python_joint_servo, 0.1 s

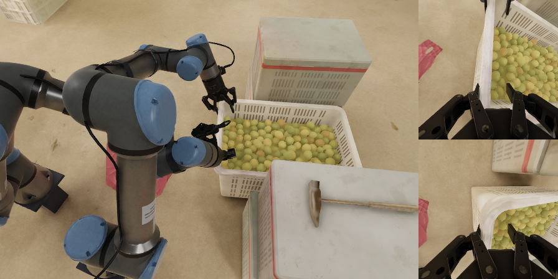R joints -84 -119 -86 -78 64 -9, 653 -254 283, -4 -48 -88, 52 -76 39, 57. L joints -153 -122 -93 -30 114 -85, 458 -362 288, 55 -3 -83, 52 -76 38, 57. Camera 42 -585 1073, 48 32 -82, 56 -83 0
right.servo_j([-1.467, -2.070, -1.504, -1.353, 1.119, -0.165])
right.gripper.move(0.057)
left.servo_j([-2.667, -2.122, -1.628, -0.530, 1.985, -1.476])
left.gripper.move(0.057)

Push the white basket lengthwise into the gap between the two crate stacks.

right.servo_j([-1.475, -2.069, -1.494, -1.358, 1.106, -0.170])
right.gripper.move(0.056)
left.servo_j([-2.670, -2.122, -1.618, -0.529, 1.983, -1.477])
left.gripper.move(0.056)
